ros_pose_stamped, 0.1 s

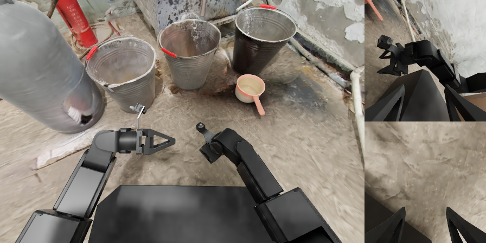R 447 -79 189, 16 14 -98, 67 -74 1, 58. L 406 69 386, 8 -98 -18, -45 -20 87, 57. Base. Camera 220 24 823, 50 2 -87, 1 -100 -1
right_pose: {position: {x: 0.4475, y: -0.0787, z: 0.1888}, orientation: {x: -0.928, y: -0.357, z: -0.102, w: 0.036}}
right_gripper: {position: 0.0581}
left_pose: {position: {x: 0.4060, y: 0.0688, z: 0.3862}, orientation: {x: 0.752, y: -0.150, z: 0.178, w: 0.616}}
left_gripper: {position: 0.0566}
base: {forward: 0.0000, left: 0.0000, turn_left: 0.000}

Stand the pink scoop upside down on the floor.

right_pose: {position: {x: 0.4475, y: -0.0787, z: 0.1889}, orientation: {x: -0.928, y: -0.356, z: -0.103, w: 0.035}}
right_gripper: {position: 0.0578}
left_pose: {position: {x: 0.4062, y: 0.0688, z: 0.3864}, orientation: {x: 0.753, y: -0.150, z: 0.179, w: 0.616}}
left_gripper: {position: 0.0561}
base: {forward: 0.0100, left: 0.0017, turn_left: -0.014}
